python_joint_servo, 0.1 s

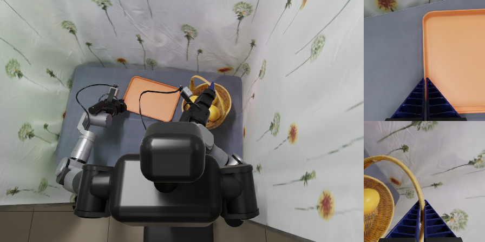R joints -22 -12 40 -134 49 96 -114, 439 -173 316, 91 -28 -30, 18 -39 90, 9. L joints -15 39 -15 -83 45 37 99, 486 290 18, 67 -22 -71, -31 -95 0, 5. Camera -37 -48 1289, 30 0 -95, 0 -100 0
right.servo_j([-0.390, -0.214, 0.696, -2.342, 0.849, 1.679, -1.998])
right.gripper.move(0.009)
left.servo_j([-0.261, 0.677, -0.255, -1.444, 0.787, 0.651, 1.732])
left.gripper.move(0.005)

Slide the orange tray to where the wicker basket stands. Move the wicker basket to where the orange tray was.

right.servo_j([-0.361, -0.254, 0.685, -2.384, 0.801, 1.639, -1.995])
right.gripper.move(0.000)
left.servo_j([-0.202, 0.594, -0.243, -1.574, 0.589, 0.710, 1.600])
left.gripper.move(0.000)
